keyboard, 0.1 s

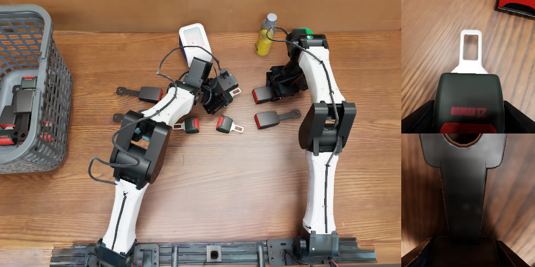R 253 873 476, -25 97 -6, 24 0 -97, 47. L 83 869 454, 56 76 32, 49 0 -87, 50. Camera 888, 1 94 35, 100 -1 0

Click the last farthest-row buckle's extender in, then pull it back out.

R> w1 x17 L> x20
